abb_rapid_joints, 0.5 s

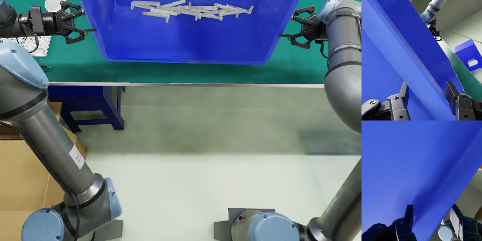R joints -108 -131 -67 -128 166 -1, 656 -394 934, 11 98 -14, -84 2 -53, 49. L joints -60 -131 -70 -158 24 209, 658 252 937, 11 -99 -1, -84 -8 -53, 49. Camera 20 -44 1694, 36 -1 -93, 1 -100 2
T_ROB_R: MoveAbsJ [-108.5,-131.4,-67.1,-128.4,165.6,-1.5], vmax, fine, tool0;
T_ROB_R: g_MoveTo 48.7;
T_ROB_L: MoveAbsJ [-59.7,-130.9,-69.6,-157.6,24.0,209.5], vmax, fine, tool0;
T_ROB_L: g_MoveTo 48.7;

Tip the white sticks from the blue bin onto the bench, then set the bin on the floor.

T_ROB_R: MoveAbsJ [-107.8,-135.1,-60.5,-130.0,166.4,-1.0], vmax, fine, tool0;
T_ROB_R: g_MoveTo 23.7;
T_ROB_L: MoveAbsJ [-61.1,-134.8,-62.6,-160.7,22.6,210.1], vmax, fine, tool0;
T_ROB_L: g_MoveTo 24.3;
